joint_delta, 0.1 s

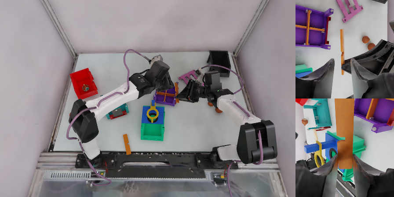R joints 11 78 49 -16 -38 35, 298 -127 162, 43 71 -56, 8 -65 -76, 23. L joints -49 102 91 -30 -11 -52, 327 -70 232, 64 -44 -63, -6 -85 53, 26. Camera -174 13 968, 50 3 -87, 1 -100 -3

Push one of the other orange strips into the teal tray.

R499495513538438516477 L503487487519495490501
